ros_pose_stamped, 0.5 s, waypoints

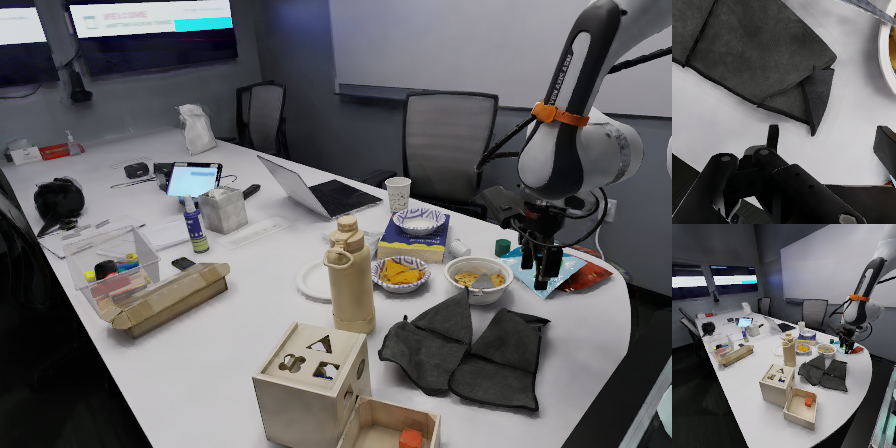R 325 -193 128, 3 2 -100, 72 -70 1, 71. Camera 15 527 604, 72 -56 -42, -65 -75 -10
pose: {position: {x: 0.3250, y: -0.1929, z: 0.1284}, orientation: {x: -0.921, y: -0.390, z: -0.016, w: 0.002}}
gripper: {position: 0.0712}

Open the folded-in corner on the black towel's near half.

pose: {position: {x: 0.3187, y: -0.1472, z: 0.1923}, orientation: {x: -0.921, y: -0.389, z: 0.000, w: 0.002}}
gripper: {position: 0.0874}
